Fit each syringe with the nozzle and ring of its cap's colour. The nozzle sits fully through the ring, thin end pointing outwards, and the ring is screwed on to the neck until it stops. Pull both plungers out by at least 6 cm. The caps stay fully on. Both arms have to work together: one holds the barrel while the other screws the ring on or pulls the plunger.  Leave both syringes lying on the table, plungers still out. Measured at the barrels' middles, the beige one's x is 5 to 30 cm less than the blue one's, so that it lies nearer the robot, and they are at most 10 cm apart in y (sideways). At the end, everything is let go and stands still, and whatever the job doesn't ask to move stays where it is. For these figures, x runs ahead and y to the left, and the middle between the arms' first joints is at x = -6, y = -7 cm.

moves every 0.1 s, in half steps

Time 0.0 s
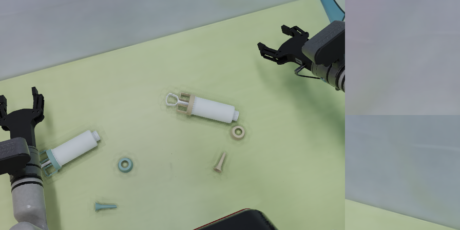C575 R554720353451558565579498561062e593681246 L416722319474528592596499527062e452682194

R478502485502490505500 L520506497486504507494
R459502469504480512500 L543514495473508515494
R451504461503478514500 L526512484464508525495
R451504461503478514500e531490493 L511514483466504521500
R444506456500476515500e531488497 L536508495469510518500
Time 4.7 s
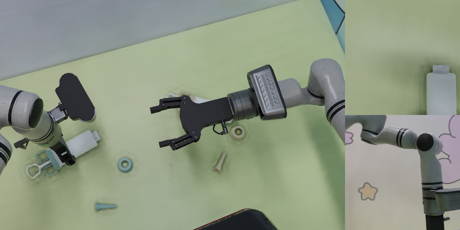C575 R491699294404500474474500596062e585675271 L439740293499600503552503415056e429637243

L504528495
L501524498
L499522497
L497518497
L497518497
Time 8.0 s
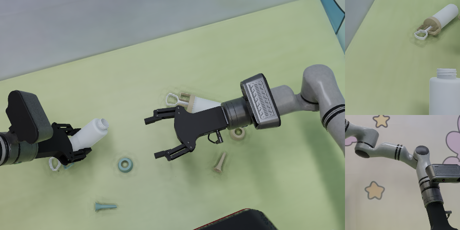C575 R489700289404500471471500596062e585676270 L452729295554580527549496413042e418648222

R496504505500500500500 L556498499517492464490
R497506501 L553492495517492464490
R497502497 L553486491518492464490
R496500494 L551480486518490464490
R497502492 L548476482518488464490
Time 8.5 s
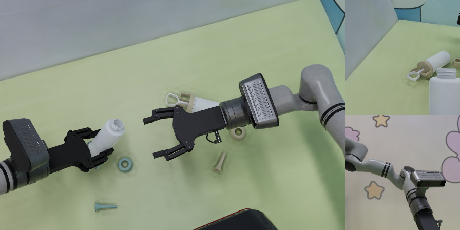C575 R488701289404499470470500596062e585676271 L465726294572554544554496416042e422661211

R496504494 L545468483520488465490
R495506496501498498500 L543466483522488466490
R495506496 L542464482523486468490
R495506496 L540466481523486470490
R497504497 L525478486514492482490
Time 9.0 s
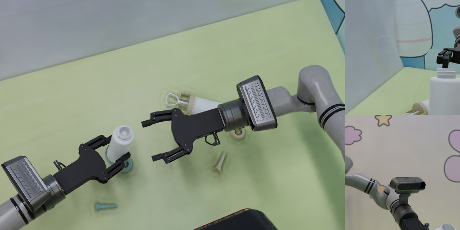C575 R487701288405500469469500595062e584676271 L474718289577524559562497421042e431672199

R496504499e506496507 L521480489511492483490
R496504499e508494507 L520476493517492483490
R498504506 L526478489516492482490
R498504506 L517484494510494487490
R499506504 L513486494510496491490
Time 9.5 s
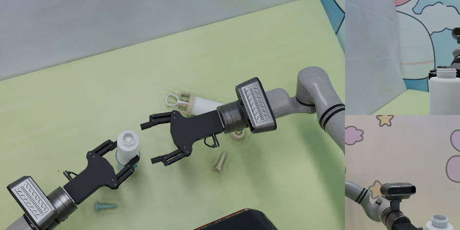C575 R487701287405500469469499595062e585675271 L478713287575508566566499425042e438676195

R497506503501500498500 L510486497510494491490
R497504501 L510488495508494490490
L510488495508496490490
R498502499 L510488495509496493490
R499502497 L510488495509496493490
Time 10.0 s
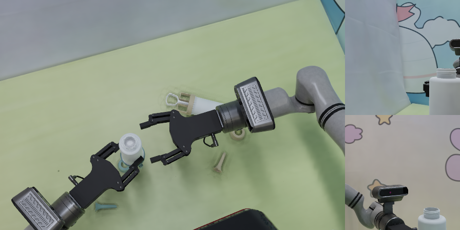C575 R487702287405500469469499595062e585675272 L480711286572498569569500428042e442678194

L508490497507496494490
L504494500
L502496501
hold
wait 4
R489500496
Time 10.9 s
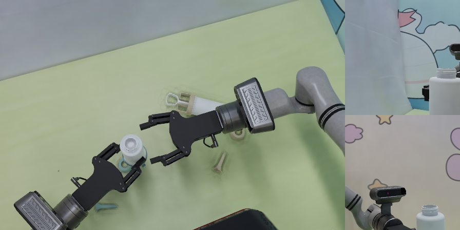C575 R486702287405500469469499595062e585675271 L481710286571495570570500429042e444679194

R480500492
R478498491
R481498493
R483498493
R485500494
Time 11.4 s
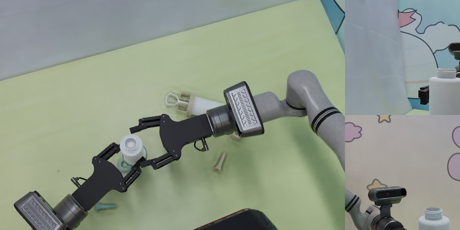C575 R482702285405500469469500595062e583676270 L481710286571495570570500429042e444679194

R487500495
R487498495
R489498496
R489500496e501496509
R489500496e503494510
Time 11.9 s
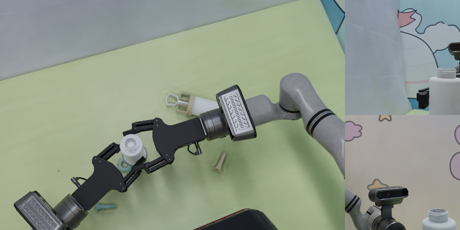C575 R478702283405500468468500595062e582676270 L481710286571495570570500429042e444679194

R489498500
R494498500500500500460
R498496499499500502460
R499498502499500502460
R501498498500498500460
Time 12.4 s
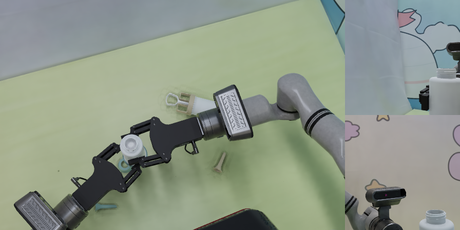C575 R477702284405500469469500595042e582676271 L481710286571495570570500429042e444679194

R501498496500498500460
R501498496500498500460
R501498496
R501498496
R501498496
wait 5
R507498503 L500500500500500500517
R516498508 L500500500500500500517
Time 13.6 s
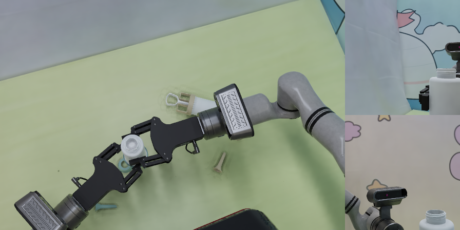C575 R478702283405500467467500595042e582676272 L481710286571495570570500429049e444679194

R519498516502502501490 L497502501500500500515
R516500526502506501490
R516500524 L480500479
R515502523 L460502459
R513502522 L454514452496498505467
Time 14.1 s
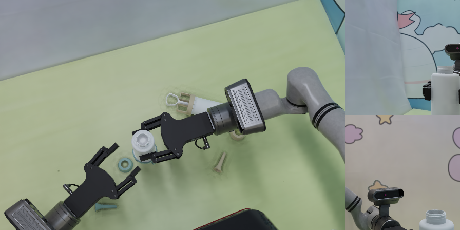C575 R482701286405500468468500595042e584675273 L477710283571495570570501429057e442678194

R511500521 L462522455496498511467
R511500521501506498490 L474534462492496525477
R509500521501506498490e516494504 L482538469489494534494
R509504521501506498490 L486544469485492537500
R507506526503508499490 L488548470483492538500
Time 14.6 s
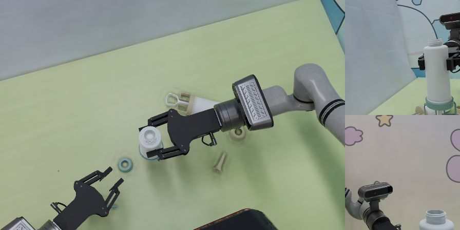C575 R486701288405500468468500595042e586674274 L471718274566518573572513432025e443675177

R506504524503508499490 L490548470483494538500
R506502522500506500490 L488548471483494538500
R506502522 L488548471481494538500
R504502517 L488546471481496538500e497470454
R504500517 L482544474481496538500e486468464
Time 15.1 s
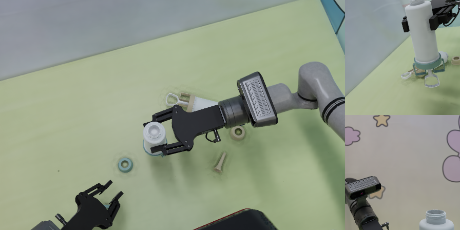C575 R488701290405500469469500595042e587673275 L469728269551549570569525432025e445670164

R504500517503506499490 L476544473479496537500
R504500517503506499490 L474542475479498537500
R503506519501508498490 L470540477479502537500
R503508520501506498490 L466536482477504536500
R501506520501506498490 L465532486475506535500
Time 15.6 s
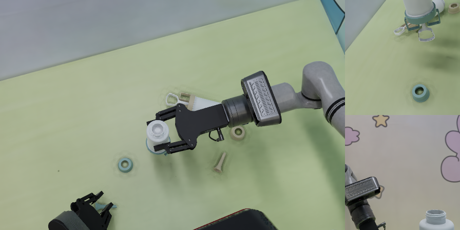C575 R489701291405500470470500595042e588673274 L462737264531575558562530428025e440666164

R502502516 L464526488473508535500
R503500514 L464522492472508532500
R502502516501506498490 L467514498473510530500
R502502516501506498490 L470510499472514528500
R503504519501506498490 L477506499471518525500
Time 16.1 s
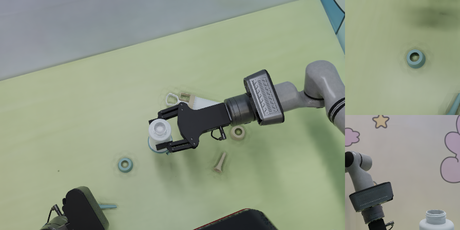C575 R490700291404500470470500596042e589673274 L453741262513593535549525416025e433670180

R503506520501508498490 L478506500470520522500
R503506519501508498490 L480504501471526519500
R501504520501506498490 L485502500475526514500
R499506519501506498490 L489502500484516509500
R499504519502506501490 L490502498486520507500e481478548
